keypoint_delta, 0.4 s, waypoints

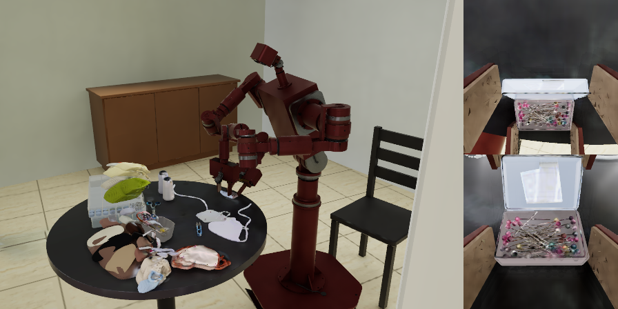R 10 830 1775, -54 54 -64, -77 -1 64, 55. L -34 804 1722, 0 100 0, -76 0 65, 55. Base. Camera 850, 0 34 94, 100 0 0

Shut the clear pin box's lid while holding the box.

R500500500494500505504500496 L510493513504500496497500503 B500500500
